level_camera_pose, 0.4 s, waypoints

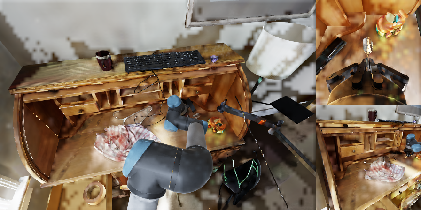R 210 825 624, 44 86 25, 33 10 -94, 7. Camera 1054, 0 74 67, 100 1 0
R552706406544586525533510406007

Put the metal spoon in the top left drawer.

R533681388535588532559506419000
